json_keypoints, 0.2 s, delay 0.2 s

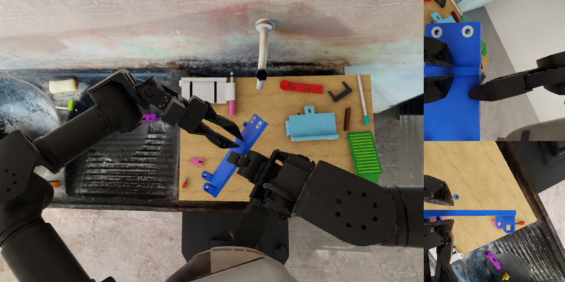R 305 -15 242, 18 32 -93, 45 82 36, 21. L 361 -12 219, -45 -81 -38, -78 56 -26, 14. Camera 281 -5 890, 12 9 -99, 1 -100 -9
{"right": {"points": [284.4, -52.8, 354.1, 296.2, -31.6, 234.7, 314.8, 2.2, 249.8]}, "left": {"points": [415.0, 84.6, 264.6, 347.3, -2.6, 214.6, 373.9, -21.7, 223.4]}}

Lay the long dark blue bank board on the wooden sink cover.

{"right": {"points": [282.2, -58.6, 375.9, 295.0, -37.0, 256.6, 313.9, -2.5, 272.4]}, "left": {"points": [415.1, 85.1, 264.6, 353.0, -6.2, 216.4, 368.7, -17.4, 221.6]}}
